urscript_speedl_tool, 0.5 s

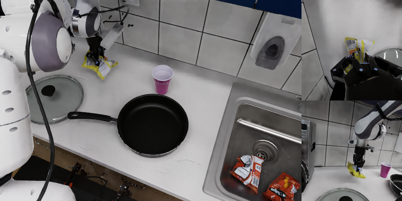R -231 780 811, 0 100 2, -36 1 -93, 39. Camera 873, 0 80 60, 100 0 0

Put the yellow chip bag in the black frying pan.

speedl(in_tool([0.012, 0.008, -0.018, 0.01, 0.01, 0.01]), a=5)
rq_move(254)
